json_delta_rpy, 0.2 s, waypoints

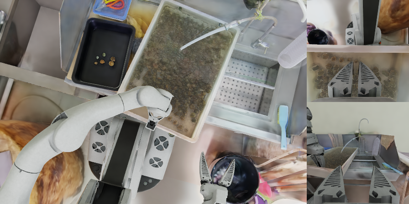R 335 -410 254, 92 3 -38, 2 -100 -2, 119. L 470 -122 134, 0 1 -100, 15 99 1, 22. Camera 374 -127 1400, 10 3 -99, 25 -97 0

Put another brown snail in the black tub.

{"right": {"position": {"x": 0.0, "y": 0.1, "z": -0.1}}, "left": {"position": {"x": -0.1, "y": 0.9, "z": -19.3}, "rotation": {"roll": 0.1, "pitch": -0.2, "yaw": 0.1}, "grip": 0.19}}
